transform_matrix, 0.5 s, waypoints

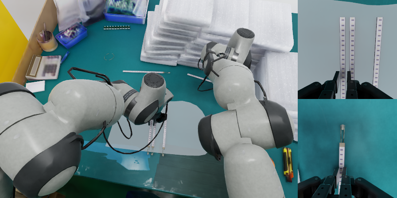R 743 -312 15, 0 0 -100, -98 21 0, 10. L 461 2 25, 0 0 -100, 5 -100 0, 17. Camera 73 -45 954, 48 7 -87, 15 -99 0
right matrix: -0.208 -0.978 -0.002 0.743 -0.978 0.208 0.002 -0.312 -0.002 0.002 -1.000 0.015; gripper: 0.010
left matrix: 0.999 0.046 -0.002 0.461 0.046 -0.999 -0.001 0.002 -0.002 0.000 -1.000 0.025; gripper: 0.017

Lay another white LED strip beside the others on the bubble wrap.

right matrix: -0.160 -0.987 -0.008 0.738 -0.987 0.160 0.001 -0.307 0.000 0.008 -1.000 0.042; gripper: 0.000
left matrix: 0.995 0.103 -0.001 0.470 0.103 -0.995 -0.001 0.006 -0.001 0.001 -1.000 0.047; gripper: 0.029
